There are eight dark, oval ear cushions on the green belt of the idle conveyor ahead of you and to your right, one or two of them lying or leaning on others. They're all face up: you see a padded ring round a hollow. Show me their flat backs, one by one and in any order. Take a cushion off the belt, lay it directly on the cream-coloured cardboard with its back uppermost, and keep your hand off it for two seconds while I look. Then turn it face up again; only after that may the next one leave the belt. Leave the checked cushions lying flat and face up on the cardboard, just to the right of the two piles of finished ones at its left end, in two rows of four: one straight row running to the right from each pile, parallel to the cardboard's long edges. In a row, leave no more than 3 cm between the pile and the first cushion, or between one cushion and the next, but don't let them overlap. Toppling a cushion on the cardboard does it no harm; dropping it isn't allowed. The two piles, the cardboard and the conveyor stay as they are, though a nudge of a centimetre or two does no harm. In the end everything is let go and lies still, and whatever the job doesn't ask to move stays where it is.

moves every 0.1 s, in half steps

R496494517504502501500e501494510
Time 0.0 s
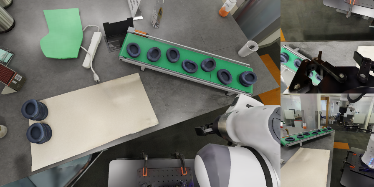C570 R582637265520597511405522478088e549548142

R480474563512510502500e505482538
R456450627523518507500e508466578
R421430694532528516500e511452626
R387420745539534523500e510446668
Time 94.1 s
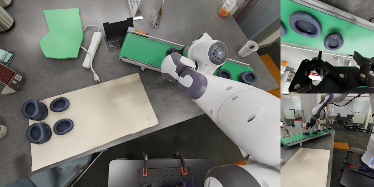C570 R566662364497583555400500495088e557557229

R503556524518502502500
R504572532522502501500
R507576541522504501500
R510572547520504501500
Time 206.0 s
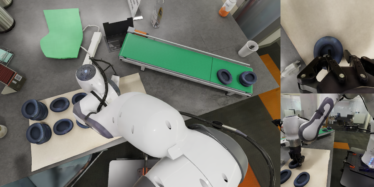C570 R463702307499600500495499400043e527567235

R502496498
R502498500500500500460
R502500498500500500460
R500500500500500500460
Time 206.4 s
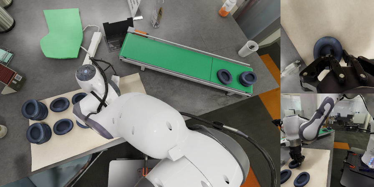C570 R463701307500600500495500400027e527567235

R500500500500500500469
R500500502500500500477
R500500502500500500479
R500500502500500500479
R500500502500500500479
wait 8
R498488502500494500490
R501476504500488500490
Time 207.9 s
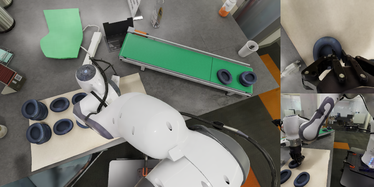C570 R464701307500600500496500400021e527566235

R501478508500478500490
R503482510498466500490
R503490510496460501490
R503496510496456501490
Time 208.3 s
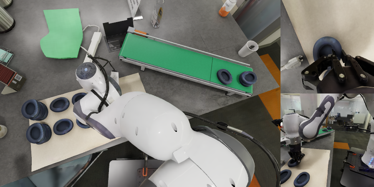C570 R464698309499600501510501400021e529565234

R501500510496456501490
R497502510496458499490
R495516507496466499490
R491528505494476501490
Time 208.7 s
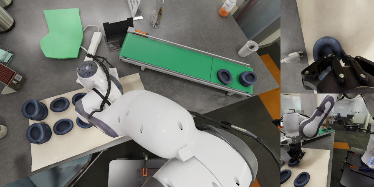C570 R466698310500600502527502404021e530566235

R488530504494484501515
R488526504494490503515
R487518506496492503515
R487512506496494503508
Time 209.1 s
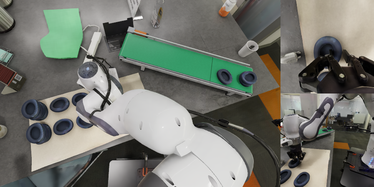C570 R466700310501600501530501405036e530567236

R484510504496494503500
R486510504496494503500
R488510504496496503500
R494508503
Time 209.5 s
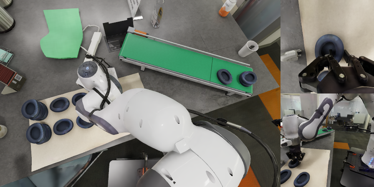C570 R465701311500600500532501405036e530568237

R498504500
hold
hold
R499476496
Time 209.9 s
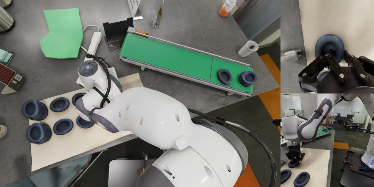C570 R464702311499600500532500405036e530569238

R500454498
R504426501497500506507
R509402507494500515507
R516396512490502528519
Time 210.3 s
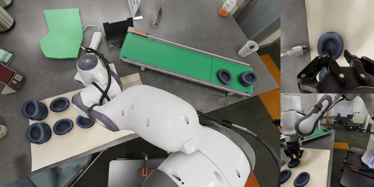C570 R463693313495600498533500406044e533567237

R522400515487502536513
R524410517485502540524
R522420515485502542515
R518426512485500542525
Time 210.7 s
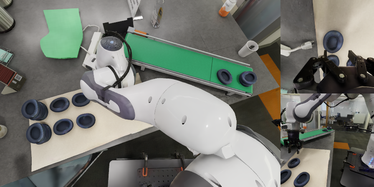C570 R466680318475596491533500405068e543563235

R512428513485500540517
R509438509488500534516
R505446507490502530507
R498468500492502519506
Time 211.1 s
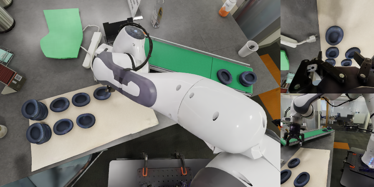C570 R469670321459590486533500406088e550562235

R493484495494502513500
R491496493497502506500
R491500491
R493502493
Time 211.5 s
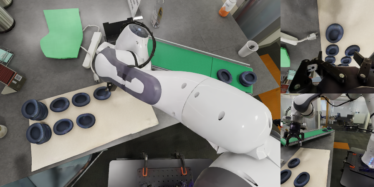C570 R468669321456589485533500406088e552562235

R495502495
R497504494
R499504496
R502504498
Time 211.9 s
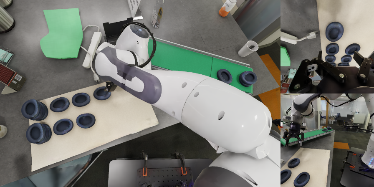C570 R467669320455588484532500405088e552562235

R504504497
R504504499
R504502499
hold
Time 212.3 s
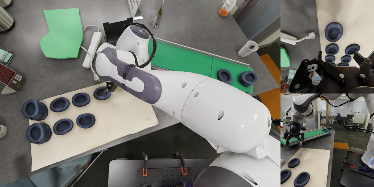C570 R468669320455588484532499405088e552562235

hold
hold
hold
hold
hold
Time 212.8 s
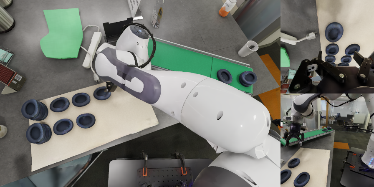C570 R468669320455588484532499405088e551562235

hold
hold
hold
hold
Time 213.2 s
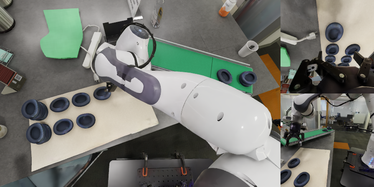C570 R468669320455588485532500405088e551562235

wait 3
R502502502e500502502
R509502507498504498500e503502504
R522506515497510496500e504502503
R536508526497518492500e506502503
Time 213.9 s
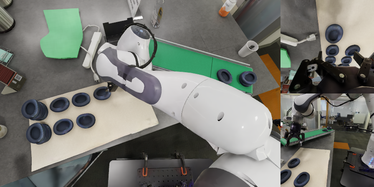C570 R470670321456588485530499405088e552562235

R551510536495528491500e510502503
R566512544494536487500e512502500
R583514550494542483500e514502502
R600514555493548481500e518502502
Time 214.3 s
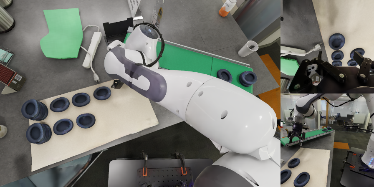C570 R479672327458590491514496401088e553562234

R615516560493552479500e522502501
R627516562493558477500e524502501
R638518565493564477500e524502501
R648516563493568477500e526504501
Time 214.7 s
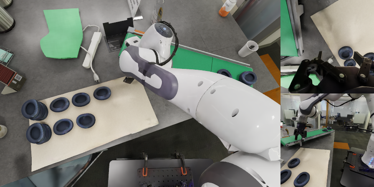C570 R499674336465594499484493402088e556561234

R655514562495574476500e526504501
R665512561495578478500e528504500
R673510558497580478500e528504500
R680508551497582480500e530504498
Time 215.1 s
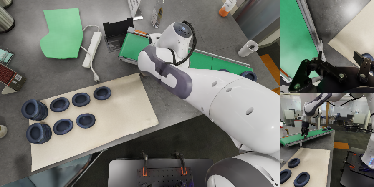C570 R525675346477597510447496415088e559561233

R688506546499586480500e530504498
R691504539502588482500e532504498
R694500533504588483500e532504498
R695498525504588485500e532504498
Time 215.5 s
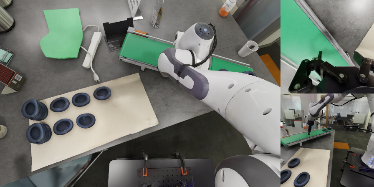C570 R555674352491598519415503447088e563561232

R696494517506588487500e532504496
R695492511508588487500e532504496
R694490505511588489500e532504496
R689488497513586488500e532506496
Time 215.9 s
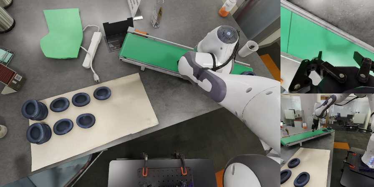C570 R586671353507597525401510489088e567560230

R684486490515584490500e531506494
R679486482517582490500e531506494
R673484477517578492500e529506494
R666484472517574492500e529506494
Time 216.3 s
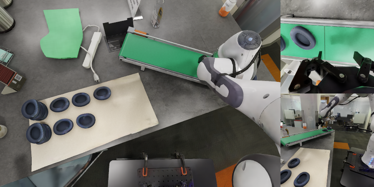C570 R615667349522594528406513531088e571559227

R657484467519570493500e527506494
R649484466519568493500e527506494
R638486464519564493500e526506495
R626488463517558494500e526506495
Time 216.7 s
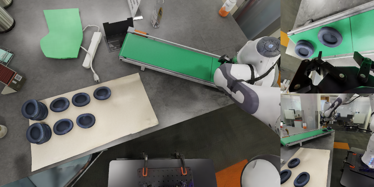C570 R638661343534590528423510563088e574558225

R614490463517552494500e524506497
R604492464518548496500e522508497
R595494467516544496500e522508497
R581496469514538496500e520508499
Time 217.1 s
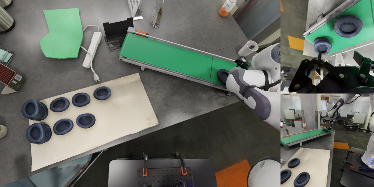C570 R654657336542586528441503580088e576558223

R567500475511532494500e518508500
R554504481507526495500e516508502
R541508487506520497500e515510504
R527512492504514497500e513510506
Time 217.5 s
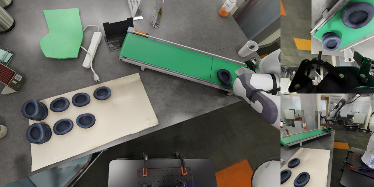C570 R662655332547584527452499587088e577558222

R518514498500508498500e511510507
R510518503
R506518503
R505520505
R504520503
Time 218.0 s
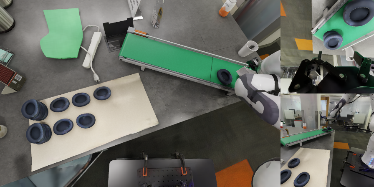C570 R663654332547584527453498588088e577558222

R504520503
R504520503
R505518505
R505514505
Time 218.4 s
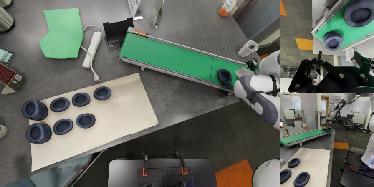C570 R664656332548584526454499589088e578558222

R505508505
R503502504
hold
hold
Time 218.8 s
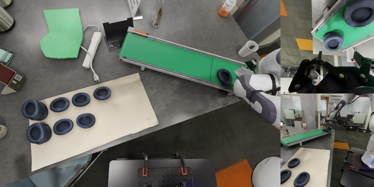C570 R664657333548584525454500589088e579559223

hold
hold
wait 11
R502516500503504496500
R504532501505510491500
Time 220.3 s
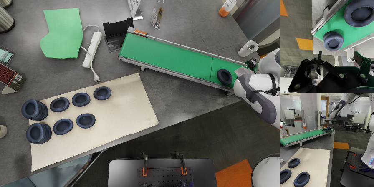C570 R664657332549583525455500589088e579560224

R509548505506514487500
R508560513510514485500
R511564519510514485500
R513564521512514484500
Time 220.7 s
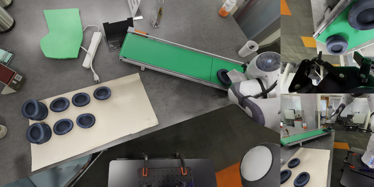C570 R665665331557579521463502593088e577563228

R524558527510512487500
R535548534510510487500
R533530534509506489500
R539522537507500493500
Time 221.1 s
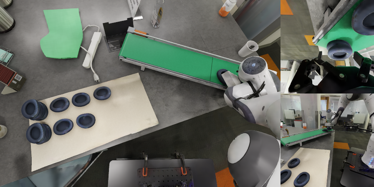C570 R668673332563576518470502595088e576567234

R539516537507498495500
R539512535506496497500
R532510532506496497500
R530510530506496499500
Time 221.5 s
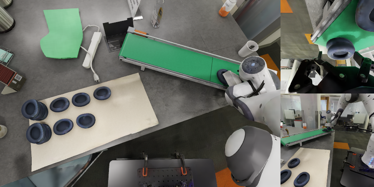C570 R673674333564574518471502596088e578571236

R526510529506496499500
R524512529506496501500
R524512529506494501500
R524514529504494501500
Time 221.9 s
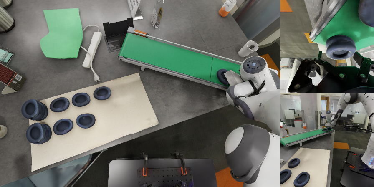C570 R676674335565574518471502596088e579573238

R522514527504494501500
R516514526504494503500
R509512523503494504500
R507512521503494504500
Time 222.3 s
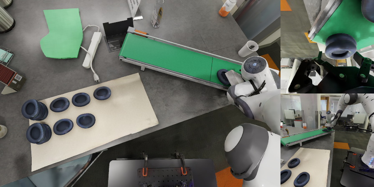C570 R677675335565573519471501596088e580574238

R505510520503494504500
R503510520503494504500
R502508518503494504500
R502504514
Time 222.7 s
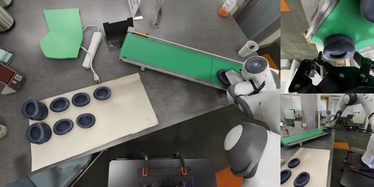C570 R678676337564574520469500595088e581575239

R501502508
hold
hold
hold
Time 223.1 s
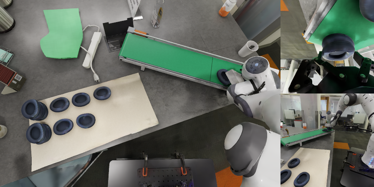C570 R678676338563574521468500595088e582576239

hold
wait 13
R500498498500500500460
R500498498500500500460
R500498498500500500460
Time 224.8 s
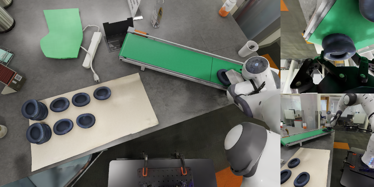C570 R678676338564574521468500595078e581576239

R500500498500500500460
R499500496500500500460
R500500498500500500460
R498500498500500500460
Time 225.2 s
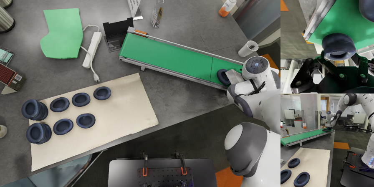C570 R678676338563574521468500595077e582576239

R498500498
R500500498
R500500498
R500500498
R493474495497500506490
R487448494496500515490
R464418491489496526490
R447396483484492534490
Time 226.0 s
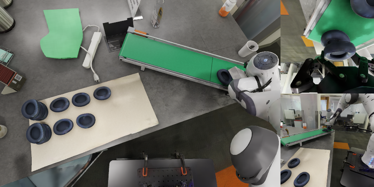C570 R675670339557579521468498595077e582572235

R424414478483482537490
R408440476482476535490
R414472473484476528490
R412494473481476527490
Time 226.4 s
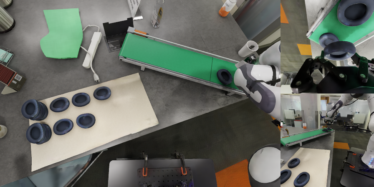C570 R663660337541589521458498591077e582564227

R410500474481474527490
R418500476483476524490
R418494474483476524490
R416492475481474525490
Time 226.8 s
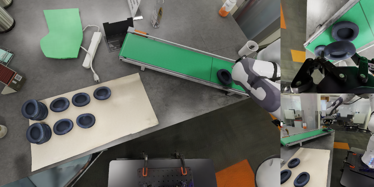C570 R649661336528594519446499584077e581561224

R422490476483476522490
R420488476481476523490
R416490477479474523490
R424490478481476521490
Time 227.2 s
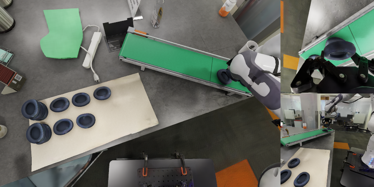C570 R636661333515598513435500576077e580558222

R423488480481476521490
R421486480479474521490
R429486481481478521490
R427484485478476519490
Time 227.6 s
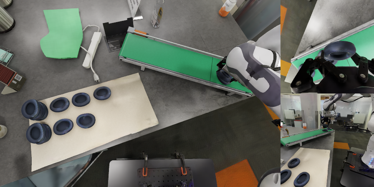C570 R622661331505600505425500567077e578557221

R426482488478476519490
R432484491478478519490
R429484493478476519490
R425486496476476517490
